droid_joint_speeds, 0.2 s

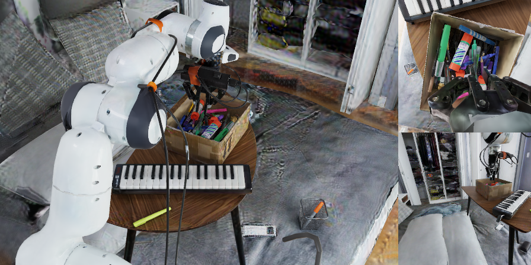R joints 6 23 -5 -80 6 99 -12, 660 44 131, -11 6 -99, -23 97 9, 23. Camera -334 -449 980, 68 34 -65, 45 -89 0

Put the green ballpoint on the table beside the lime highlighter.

[0.00, 0.06, 0.00, 0.09, -0.01, -0.04, -0.04, 0.74]
